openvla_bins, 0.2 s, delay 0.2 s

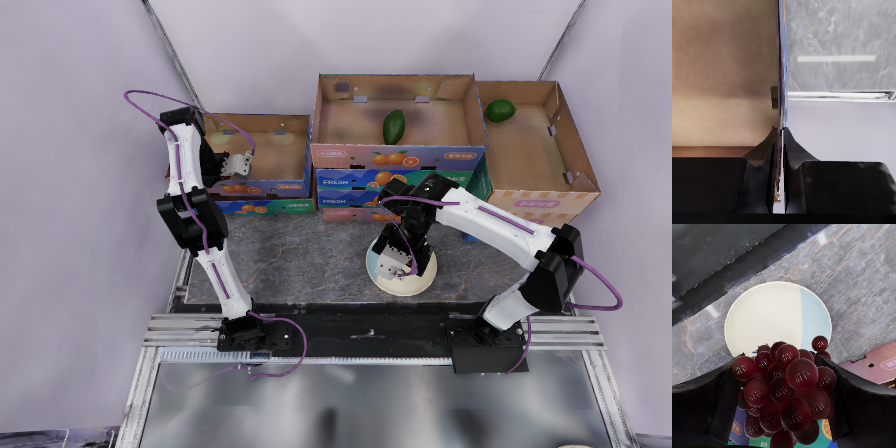R 162 81 845, -19 70 69, -86 -45 22, 73. L -361 -118 971, 10 45 89, -4 89 -45, 3. Camera 955, -5 -49 -87

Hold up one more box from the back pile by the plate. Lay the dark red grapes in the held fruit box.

128 128 128 128 128 128 97 128 128 128 128 128 128 0
